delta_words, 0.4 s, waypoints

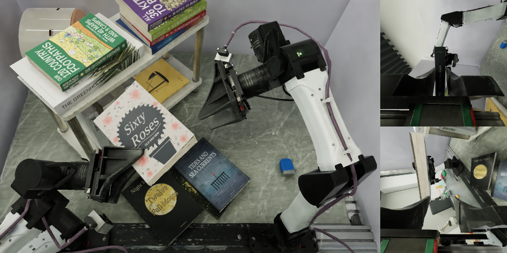R 63 570 368, -88 43 -19, 39 90 21, 64. L -79 571 266, 97 -25 -8, 25 96 12, 25. Camera 957, 3 86 52, 100 -4 0

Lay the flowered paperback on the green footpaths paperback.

R right 22 down 23 away 12 tipaway 12 cw 6 tipright 5 open 1 L left 29 up 31 away 43 tipnear 6 ccw 10 tipleft 5 close 11
